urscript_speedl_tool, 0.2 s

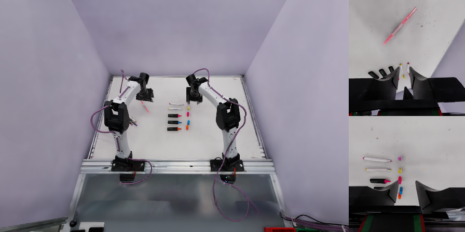R 125 871 586, 2 94 33, 100 -1 -1, 53. L -170 853 603, -1 97 25, 10 -25 96, 29. Camera 975, -1 88 48, 100 1 0

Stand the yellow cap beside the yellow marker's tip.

speedl(in_tool([-0.005, 0.040, -0.021, 0.00, 0.00, 0.00]), a=5) # right
rq_move(100) # right
speedl(in_tool([0.000, 0.000, 0.000, 0.00, 0.00, 0.00]), a=5) # left
rq_move(171) # left
